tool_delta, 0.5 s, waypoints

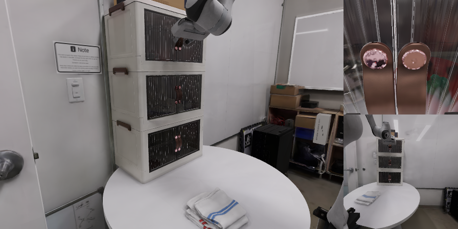R 51 -141 944, -58 53 62, 73 0 68, 64. Camera 532, 0 23 97, 100 1 0

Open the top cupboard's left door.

R503499506501500500493
